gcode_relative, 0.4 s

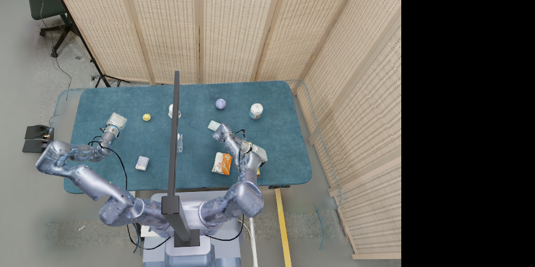R 302 -357 53, 16 14 -98, 3 -99 -13, 85, tips -40 82 126, -48 151 130, -50 72 89, -62 74 75, -78 69 66. L 445 352 187, 6 33 -94, 95 -31 -5, 80, tips -18 73 134, -8 140 154, 16 64 116, 31 67 102, 47 63 92. Camera -169 -46 1322, 46 -2 -89, -3 -100 0

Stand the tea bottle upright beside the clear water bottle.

T1 G91 G1 X-0.1 Y0.4 Z-9.1 A0.0 B0.0 C0.0 S90.9
T2 G91 G1 X0.0 Y0.0 Z0.0 A0.0 B0.0 C0.0 S85.8
